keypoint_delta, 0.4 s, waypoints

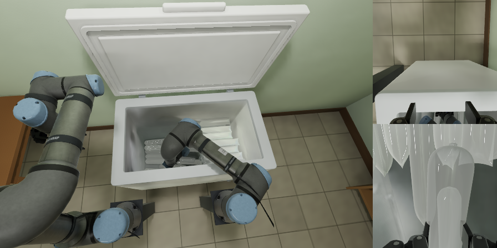R 6 1564 314, 18 95 -27, 4 27 96, 40. L -434 778 228, 0 100 0, -10 0 99, 64. Camera 1688, 5 92 39, 100 -5 0

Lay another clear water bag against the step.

R542526531536514580531486511 L500500500500500495500500504
